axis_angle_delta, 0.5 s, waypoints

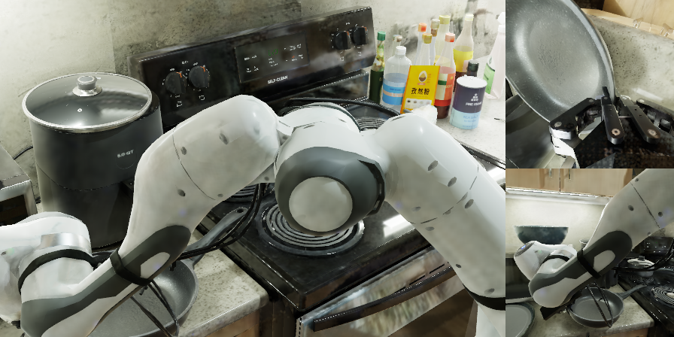R 632 325 -2, 21 -44 -87, 0 89 -45, 10. Camera -144 716 791, 58 -65 -50, -75 -67 0

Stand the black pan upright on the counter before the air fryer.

position: 0.7 -0.2 -0.7; rotation: -0.27 -0.92 -0.27 2.2; gripper: 0.0
